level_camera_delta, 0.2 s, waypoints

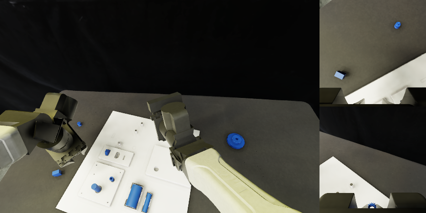R -8 493 309, -32 49 81, 93 0 37, 13. L -274 488 195, -30 91 29, 70 0 72, 31. Camera 569, -2 78 63, 100 3 0

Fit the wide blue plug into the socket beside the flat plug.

R457500516502491501487 L481494494502467501501
